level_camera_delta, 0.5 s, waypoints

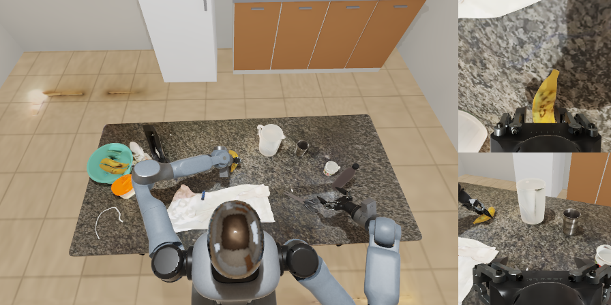R 443 1051 405, -37 58 73, 90 4 43, 103. L 31 1256 679, 29 86 42, -96 26 12, 45. Camera 1280, -1 86 51, 100 1 0

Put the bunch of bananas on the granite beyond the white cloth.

L500483500500500500505
